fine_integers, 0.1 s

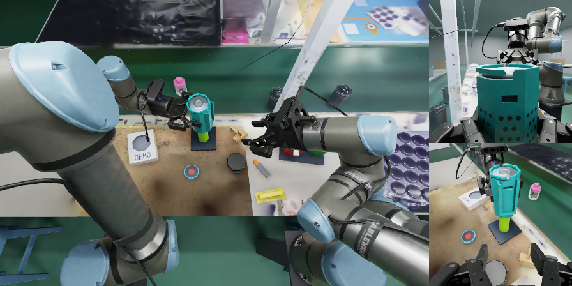R 346 -94 220, 37 67 -64, 87 -49 -1, 64. L 427 48 187, -30 -95 4, -96 30 0, 69. Camera 72 7 749, 41 1 -91, 0 -100 -1
34557,-9415,21996,-21730,-12590,-10083,6431,42745,4799,18696,9603,-13033,10002,6925

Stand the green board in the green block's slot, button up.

34555,-9415,21989,-21737,-12590,-10075,6427,42801,4888,14266,9632,-12998,10011,2908
